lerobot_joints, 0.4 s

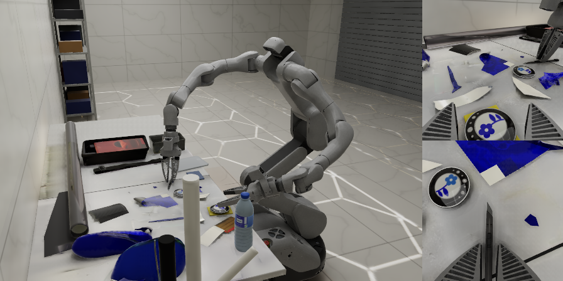R joints 35 -6 -110 -53 70 -47 28, 601 62 21, 13 30 -95, 92 -40 -1, 21. L joints 83 39 -28 -88 -29 -2 -55, 453 398 62, 76 -53 -38, -57 -82 0, 99. Camera 976 1689 831, -32 -88 -34, -94 34 0
{"right_j1.pos": 34.6, "right_j2.pos": -6.3, "right_j3.pos": -109.8, "right_j4.pos": -53.3, "right_j5.pos": 70.0, "right_j6.pos": -46.9, "right_j7.pos": 28.0, "right_grip.pos": 18, "left_j1.pos": 82.6, "left_j2.pos": 38.9, "left_j3.pos": -27.7, "left_j4.pos": -88.4, "left_j5.pos": -29.1, "left_j6.pos": -2.3, "left_j7.pos": -55.3, "left_grip.pos": 82}

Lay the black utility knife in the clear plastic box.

{"right_j1.pos": 34.3, "right_j2.pos": -6.0, "right_j3.pos": -109.9, "right_j4.pos": -52.8, "right_j5.pos": 69.8, "right_j6.pos": -46.6, "right_j7.pos": 28.2, "right_grip.pos": 18, "left_j1.pos": 82.6, "left_j2.pos": 39.0, "left_j3.pos": -27.7, "left_j4.pos": -88.4, "left_j5.pos": -29.4, "left_j6.pos": -2.1, "left_j7.pos": -55.2, "left_grip.pos": 84}
